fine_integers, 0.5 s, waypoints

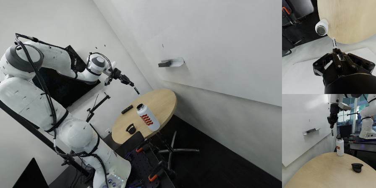R 376 368 378, 34 -12 -93, 33 94 0, 17. Camera 251 -608 654, 13 92 -36, 78 -32 -54
37609,36837,37845,4614,27368,-869,1716

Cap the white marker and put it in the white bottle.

33431,31762,37637,3835,27369,-740,37
